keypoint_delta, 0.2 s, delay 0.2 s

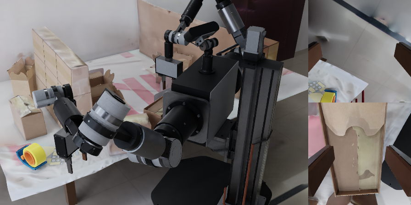R 77 967 1791, 2 100 0, 79 -2 -61, 53. L -274 897 1095, 1 100 0, -48 0 -88, 74. Base. Head -22 47. Camera 1191, 0 51 86, 100 0 0

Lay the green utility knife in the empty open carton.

R549490571558505514518488468 L500500500 B500500499 E501500
